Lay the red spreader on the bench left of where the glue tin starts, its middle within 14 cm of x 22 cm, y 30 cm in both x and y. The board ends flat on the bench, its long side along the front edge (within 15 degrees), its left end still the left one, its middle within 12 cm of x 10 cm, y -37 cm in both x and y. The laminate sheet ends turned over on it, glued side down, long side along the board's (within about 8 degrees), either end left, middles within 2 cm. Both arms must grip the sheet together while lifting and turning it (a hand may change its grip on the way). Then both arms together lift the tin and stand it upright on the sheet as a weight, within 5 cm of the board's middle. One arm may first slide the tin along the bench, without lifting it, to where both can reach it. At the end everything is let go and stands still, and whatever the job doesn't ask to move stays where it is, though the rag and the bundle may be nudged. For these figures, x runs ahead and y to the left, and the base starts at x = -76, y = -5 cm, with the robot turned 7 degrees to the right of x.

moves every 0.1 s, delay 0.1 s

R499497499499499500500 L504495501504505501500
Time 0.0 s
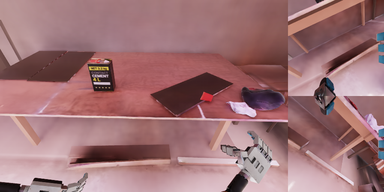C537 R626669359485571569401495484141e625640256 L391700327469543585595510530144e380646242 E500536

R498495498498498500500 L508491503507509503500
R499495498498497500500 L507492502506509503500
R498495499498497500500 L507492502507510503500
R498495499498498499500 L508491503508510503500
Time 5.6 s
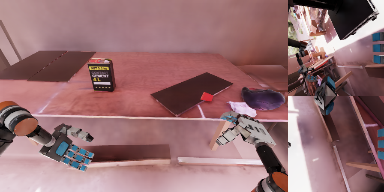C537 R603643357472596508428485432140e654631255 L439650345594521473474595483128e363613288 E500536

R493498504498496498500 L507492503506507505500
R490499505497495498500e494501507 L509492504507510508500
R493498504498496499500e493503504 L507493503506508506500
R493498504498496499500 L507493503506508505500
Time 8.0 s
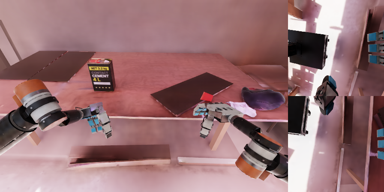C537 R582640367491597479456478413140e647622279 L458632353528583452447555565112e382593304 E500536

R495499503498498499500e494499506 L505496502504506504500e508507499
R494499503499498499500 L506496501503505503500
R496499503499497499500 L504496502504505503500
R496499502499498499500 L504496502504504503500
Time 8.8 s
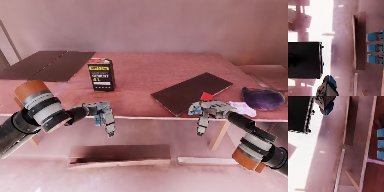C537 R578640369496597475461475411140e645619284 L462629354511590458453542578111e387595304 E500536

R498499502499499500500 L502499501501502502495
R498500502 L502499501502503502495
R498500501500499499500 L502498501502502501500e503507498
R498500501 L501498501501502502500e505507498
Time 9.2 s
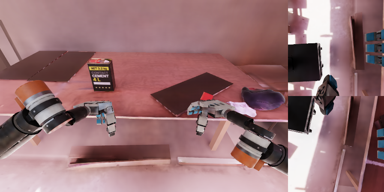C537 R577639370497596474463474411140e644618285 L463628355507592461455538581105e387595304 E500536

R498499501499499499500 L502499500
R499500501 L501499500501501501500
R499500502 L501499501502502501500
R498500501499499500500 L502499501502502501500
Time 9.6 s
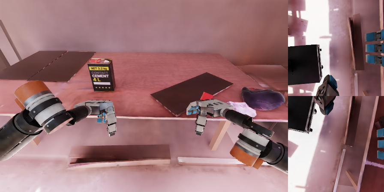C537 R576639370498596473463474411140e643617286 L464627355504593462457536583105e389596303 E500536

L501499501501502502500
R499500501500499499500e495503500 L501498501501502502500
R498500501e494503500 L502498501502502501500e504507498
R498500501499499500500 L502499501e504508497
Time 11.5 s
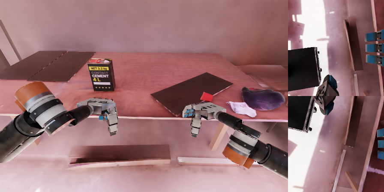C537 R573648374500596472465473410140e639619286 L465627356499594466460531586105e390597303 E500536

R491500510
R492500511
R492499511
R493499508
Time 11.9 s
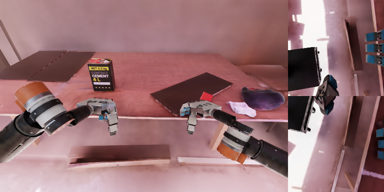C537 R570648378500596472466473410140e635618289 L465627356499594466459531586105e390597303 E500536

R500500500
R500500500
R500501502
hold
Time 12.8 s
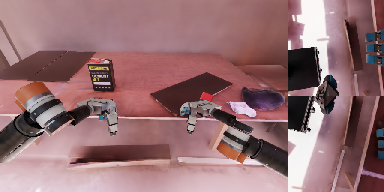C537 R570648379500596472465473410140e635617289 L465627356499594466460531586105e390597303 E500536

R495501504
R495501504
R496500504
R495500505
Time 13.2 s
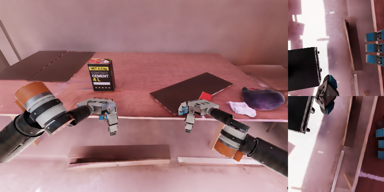C537 R568648381500596472465473410140e633617291 L465627356499594466460531586105e390597303 E500536

R494500506
R493500508e486500503
R500500500
R500500500
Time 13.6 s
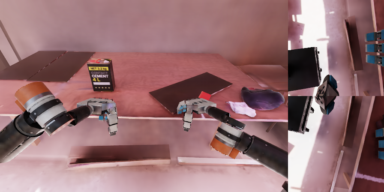C537 R566647382500596472466474410140e630616292 L465627356499594466459531586105e390597303 E500536

R499502506
R499500502
hold
hold
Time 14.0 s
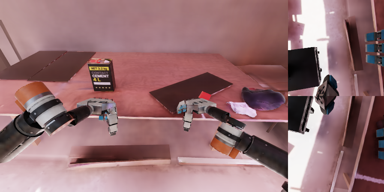C537 R567648383500596472466473410140e629617292 L465627356499594466460531586105e390597303 E500536

R498498499
R496497498
R495498502
R494499507
R493500508
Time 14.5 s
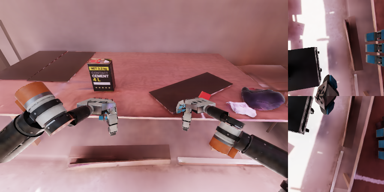C537 R565647384500596472465473410140e628616292 L465627356499594466460531586105e390597303 E500536

R493500507
R494500507
R494500508e486500502
R500500500
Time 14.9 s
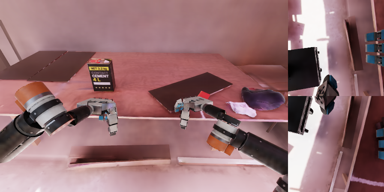C537 R563647387500596472465474410140e626615294 L465627356499594466460531586105e390597303 E500536

R500500500
R502502502
R502500498
hold
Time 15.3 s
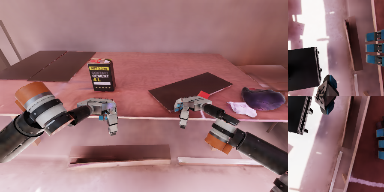C537 R563647387500596472466473410141e624615293 L465627356499594466460531586105e390597303 E500536

hold
hold
R499500501
R497500503
R496500504
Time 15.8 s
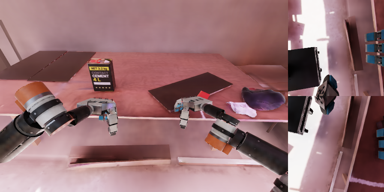C537 R563647387500596471465473410141e623616293 L465627356499594466460531586105e390597303 E500536

R496501504
R497501504
R497500503
R496500503
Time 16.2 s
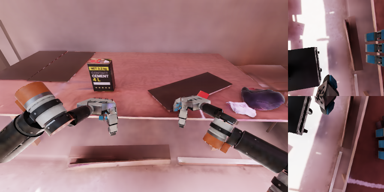C537 R561647389500596472465473410140e621615294 L465627356499594466460531586105e390597303 E500536

R496501504e490500501
R496501504e490500500
R495501503
R496500504
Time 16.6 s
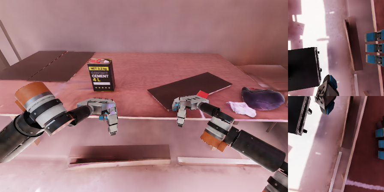C537 R560647390500596472465473410140e619614295 L465627356499594466460531586105e390597303 E500536

R497500504
R499494500
R501489498
R501487498
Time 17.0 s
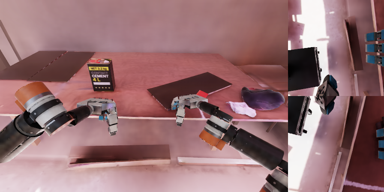C537 R559646391500596471466473410140e618613295 L465627356499594466459531586105e390597303 E500536

R501486497
R501486497
R502487498
R503488498
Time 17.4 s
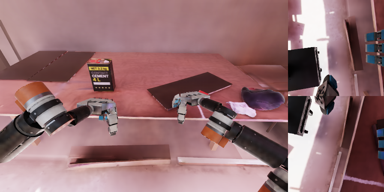C537 R560640389500596471466473410141e619612297 L465627356499594466459531586105e390597303 E500536

R503489498500501500500
R504490498
R505491498500502500500
R507493499e498503498
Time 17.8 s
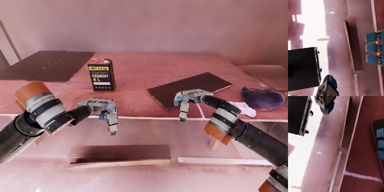C537 R561635388500596471464473411140e621611297 L465627356499594466459531586105e390597303 E500536

R508494499500502500500e498504498
R510496498500503500500
R512498499500503500500
R513499499500504500500
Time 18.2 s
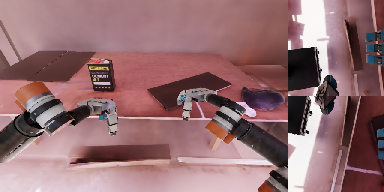C537 R566633388499596471460473412140e622612297 L465627356499594466459531586105e390597303 E500536

R511499499500503500500
R510500500500503500500
R512501500500504500500
R513501499500504500500
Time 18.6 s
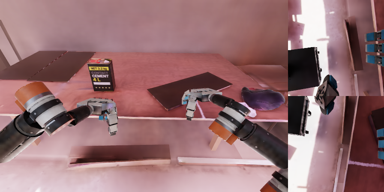C537 R571633387497596472456473414140e623613296 L465627356499594466459531586105e390597303 E500536

R514501499500503500500e499507496
R514501500499503500500e498507496
R512500500499504501500
R512500500500504500500
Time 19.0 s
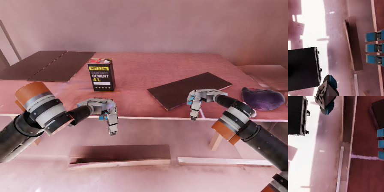C537 R577633387496596471451473417140e624615294 L465627356499594466459531586105e390597303 E500536

R513501499500504500500
R508501499
R508501500500502500500
R512500500500503500500
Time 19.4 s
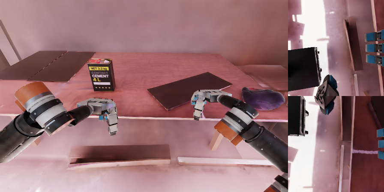C537 R582633387494596472447473419140e626616293 L465627356499594466459531586105e390597303 E500536

R513500500500504500500
R513501500500504500500
R513501499500503500500
R513501499500504500500e499505497
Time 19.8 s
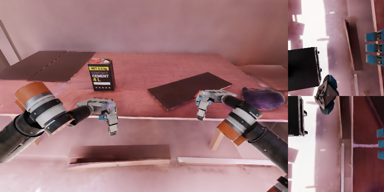C537 R587633387493596472443473422140e628617292 L465627356499594466459531586105e390597303 E500536

R513501500500504500500e498505497
R512501499499503501500
R508500500
R508500500500502500500
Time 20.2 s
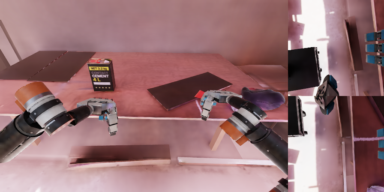C537 R593633387491596472439472426140e629618291 L465627356499594466460531586105e390597303 E500536

R512501500500504500500
R513501500500504500500
R513501499500504500500
R513501499500504500500
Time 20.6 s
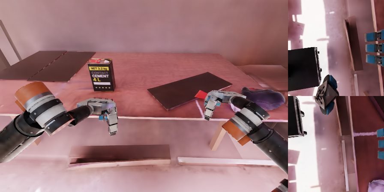C537 R598633386489596473435472429140e630618291 L465627356499594466459531586105e390597303 E500536

R513500500500503500500
R513500500500504500500
R514501499500504500500
R508501500
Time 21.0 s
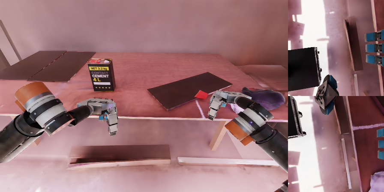C537 R604633386488596473431473433140e632619290 L465627356499594466459531586105e390597303 E500536

R507501500500502500500
R511500500500504500500
R513501500499504500500
R514501499499503500500
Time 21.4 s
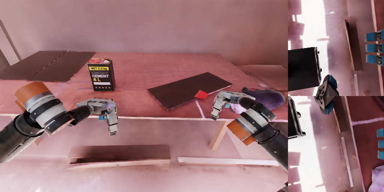C537 R608634386487596474428472436140e633619289 L465627356499594466459531586105e390597303 E500536

R514500499500504500500
R513500500500504500500e499503498
R513501500500503500500e499503498
R512501499500504500500
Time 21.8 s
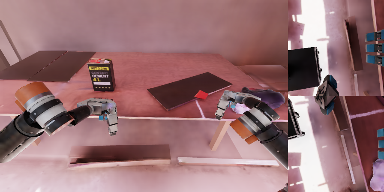C537 R615634386485595474425472440140e634619289 L465627356499594466459531586105e390597303 E500536

R507501500
R506501500500502500500
R509500500
R510500500500502500500
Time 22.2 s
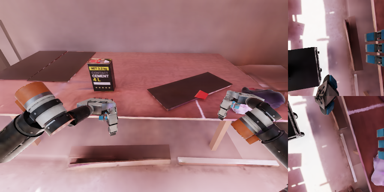C537 R619634386484596475422472444140e635620288 L465627356499594466459531586105e390597303 E500536

R509501500500503500500
R507501500
R506500500500502500500
R506500500
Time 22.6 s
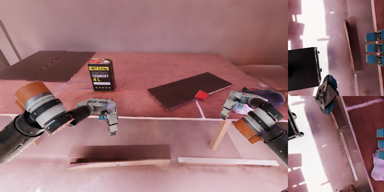C537 R623634386483596476420472447140e636620288 L465627356499594466459531586105e390597303 E500536

R506501500500501500500
R505501500500502500500
R504500500
R504500500
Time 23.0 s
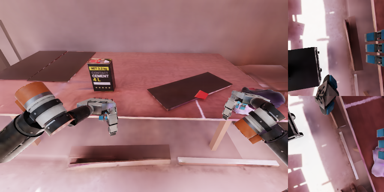C537 R625634386483596476419473448140e636620288 L465627356499594466459531586105e390597303 E500536

R504500500500501500500
R503501500
R502501500499501500500
R502500500
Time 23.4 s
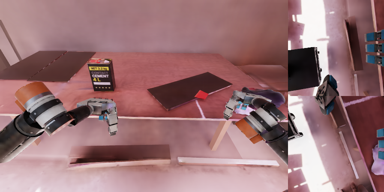C537 R626634385483596476418472449140e637620288 L465627356499594466459531586105e390597303 E500536

R502500500
R503500500500501500500
R502500500
R502500500
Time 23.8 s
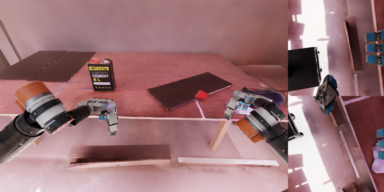C537 R627634385482595476418472450140e637619288 L465627356499594466459531586105e390597303 E500536

R502501500500501500500
R502501500
R502500500
R502500500
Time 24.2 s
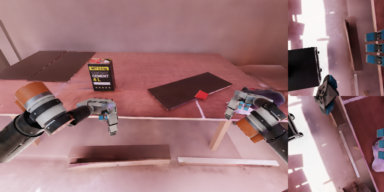C537 R628634385482595476417472451140e637619288 L465627356499594466459531586105e390597303 E500536

R502500500500501501500
R502500501
hold
Re495503500
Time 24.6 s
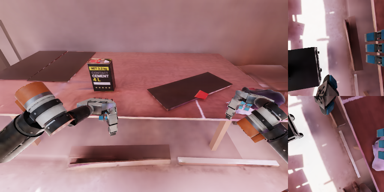C537 R629634385481595476417472452140e638619288 L465627356499594466459531586105e390597303 E500536

Re495503499
hold
hold
hold
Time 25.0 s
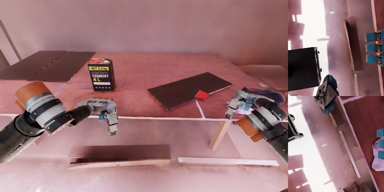C537 R629634386481595476417472452140e637620288 L465627356499594466459531586105e390597303 E500536

hold
hold
hold
hold
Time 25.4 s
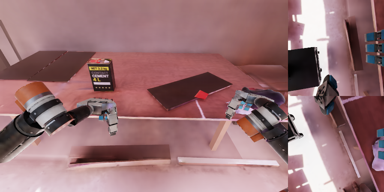C537 R629634386481595476417472452140e637620288 L465627356499594466459531586105e390597303 E500536

B505498499
B509496499
B513494499
B517492500
B518491500
B519491499
B519491499
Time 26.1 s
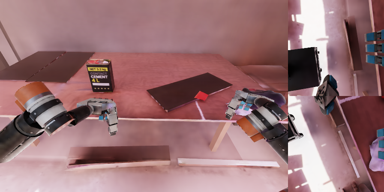C536 R627629385481595476417472453140e634615287 L463621357499594466460531586105e387592304 E500536

B519491499
B519491500
B519491500
B519491499
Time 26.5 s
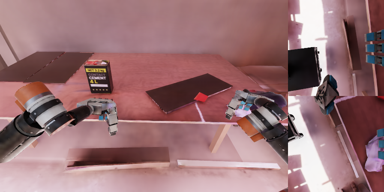C536 R623634385481595476416472453140e629619287 L458626358499594466461531587105e383597306 E500536

B519491499
B519491499
B519491499
B519491499
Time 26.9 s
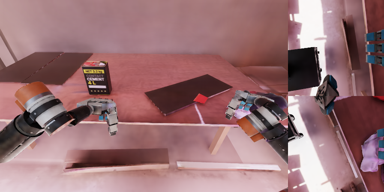C536 R624630386481595476417472453140e631616289 L460623358499594466460531586105e384593306 E500536

B519491499
B519491499
B519491499
B519491499
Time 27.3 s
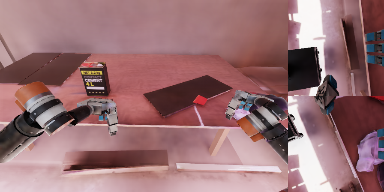C536 R627633386481595476417472452140e635618288 L463625355499594466459531586105e388596302 E500536

B519491499
B519491499
B519491499
B519491499
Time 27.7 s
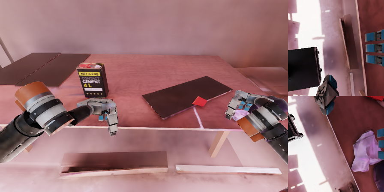C536 R628627391481595476417472452140e635613294 L463620361499594466459531586105e388591308 E500536

B519491499
B519491499
B519491499
B519491499
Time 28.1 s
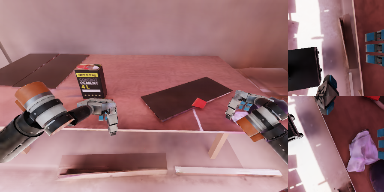C536 R624632390481595476417472452140e631618292 L460625360499594466460531586105e385595307 E500536

B519491499
B519491499
B519491499
B519490499
